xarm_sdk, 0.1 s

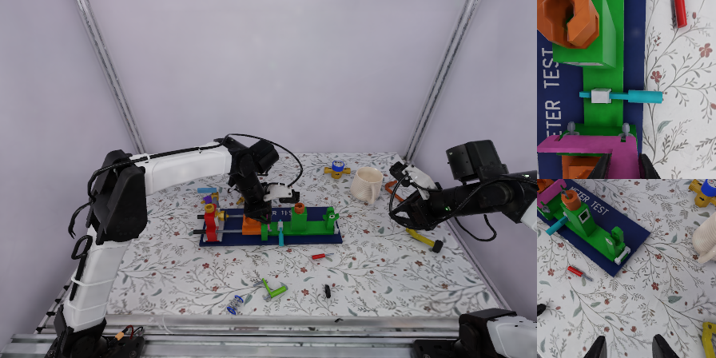R 249 -290 204, 50 44 -74, 66 -75 0, 33. L 317 26 105, 2 -32 -95, -100 -3 -1, 20. Camera -173 6 660, 77 2 -64, 1 -100 -2
right.set_servo_cartesian([249.0, -290.1, 204.4, 180.0, -41.9, 41.4])
right.set_gripper_position(310)
left.set_servo_cartesian([316.5, 26.3, 104.7, -179.4, -18.9, -88.5])
left.set_gripper_position(186)

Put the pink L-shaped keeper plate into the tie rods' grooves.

right.set_servo_cartesian([249.0, -290.1, 204.4, 179.9, -42.0, 41.5])
right.set_gripper_position(308)
left.set_servo_cartesian([314.3, 27.3, 98.3, -179.8, -18.4, -88.4])
left.set_gripper_position(0)
